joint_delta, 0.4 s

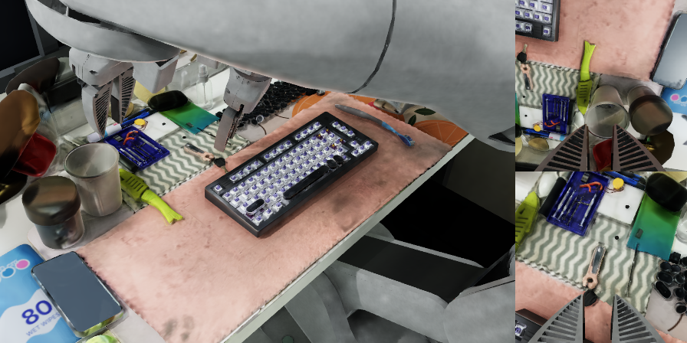R joints 11 -1 -117 -60 145 -44 -35, 592 94 53, 27 14 -95, 47 -88 0, 34. L joints -39 57 130 -93 17 -38 -57, 590 315 200, 31 5 -95, -27 96 -3, 29. Camera -95 594 723, 57 -48 -67, -64 -77 0

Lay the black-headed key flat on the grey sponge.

R489522498529489493511501 L500500500500500500500501
